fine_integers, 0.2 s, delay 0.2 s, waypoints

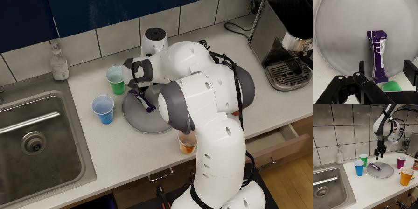R 579 -14 259, 6 5 -100, -30 95 3, 61. Camera -188 245 1427, 50 -19 -85, -35 -94 0
57853,-1412,25885,-4566,30350,635,6127

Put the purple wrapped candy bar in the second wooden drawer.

59870,-37,23685,-4967,30969,163,6197
